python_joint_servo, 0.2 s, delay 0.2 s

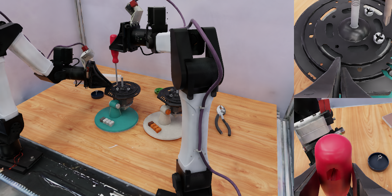R joints 32 101 85 11 -51 1, 356 72 321, 13 99 -7, 99 -13 -10, 28. L joints -6 94 38 42 61 15, 360 122 146, 38 -92 -13, -92 -38 -2, 0. Camera -369 -308 585, 81 28 -52, 33 -94 1
right.servo_j([0.555, 1.767, 1.476, 0.184, -0.882, 0.012])
right.gripper.move(0.028)
left.servo_j([-0.107, 1.643, 0.660, 0.726, 1.059, 0.254])
left.gripper.move(0.000)

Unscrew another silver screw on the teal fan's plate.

right.servo_j([0.555, 1.718, 1.516, 0.147, -0.880, -0.006])
right.gripper.move(0.000)
